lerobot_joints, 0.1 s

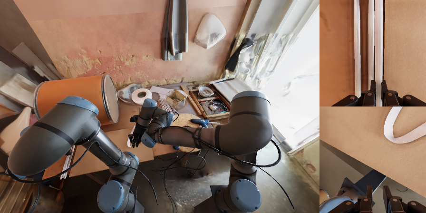R joints -28 -110 -102 -49 121 35, 281 240 151, -37 35 -86, 40 -78 -49, 20. L joints -15 -104 -117 -54 86 63, 274 719 50, 7 -12 -99, 20 -97 13, 10. Camera -104 74 911, 69 0 -72, -1 -100 -1
{"right_j1.pos": -27.6, "right_j2.pos": -110.4, "right_j3.pos": -101.9, "right_j4.pos": -49.2, "right_j5.pos": 121.2, "right_j6.pos": 34.7, "right_grip.pos": 23, "left_j1.pos": -15.5, "left_j2.pos": -104.2, "left_j3.pos": -117.3, "left_j4.pos": -53.9, "left_j5.pos": 86.0, "left_j6.pos": 63.0, "left_grip.pos": 12}

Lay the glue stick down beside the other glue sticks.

{"right_j1.pos": -27.6, "right_j2.pos": -110.4, "right_j3.pos": -101.9, "right_j4.pos": -49.2, "right_j5.pos": 121.2, "right_j6.pos": 34.7, "right_grip.pos": 23, "left_j1.pos": -14.8, "left_j2.pos": -107.1, "left_j3.pos": -114.0, "left_j4.pos": -48.3, "left_j5.pos": 91.0, "left_j6.pos": 64.3, "left_grip.pos": 0}
